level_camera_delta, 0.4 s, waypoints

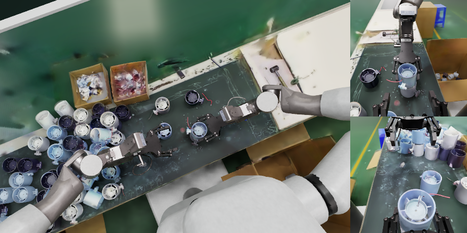R 88 902 162, -85 42 -32, -35 0 94, 56. L -17 817 121, 88 34 33, 35 0 -94, 70. Camera 983, 0 97 23, 100 0 0

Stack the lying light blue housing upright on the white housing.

R500506499500500499514 L500500500500500500501
